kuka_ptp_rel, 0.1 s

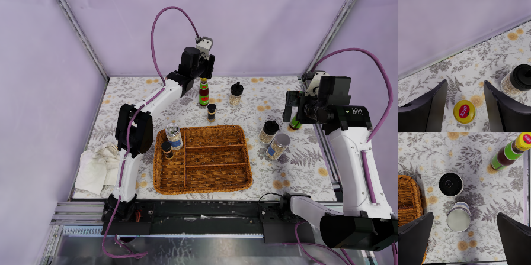R joints -4 66 74 -54 0 -1, 291 -324 271, 71 -4 -71, -5 -100 0, 85. L joints -28 130 115 -3 0 -2, 586 -9 231, 85 -45 -29, -47 -89 0, 47. Camera -121 12 855, 50 2 -86, 1 -100 -2

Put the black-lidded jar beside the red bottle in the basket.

R: PTP_REL {A1 0.83, A2 2.10, A3 -0.24, A4 0.15, A5 0.02, A6 0.15}
R: GRIP(85.2)
L: PTP_REL {A1 0.18, A2 -0.48, A3 2.03, A4 -2.54, A5 0.23, A6 0.07}
L: GRIP(46.9)
